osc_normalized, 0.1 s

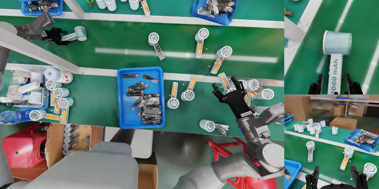R 369 -438 244, 88 38 -28, 39 -92 0, 70. L 612 342 29, 35 -44 -82, -89 -44 -14, 50. Camera 287 -134 726, 3 2 -100, 7 -100 -2

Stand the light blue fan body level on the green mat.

[0.000, 0.000, 0.000, 0.000, 0.000, 0.000, -1.00, 0.002, -0.005, -0.007, 0.000, 0.000, 0.000, -0.41]
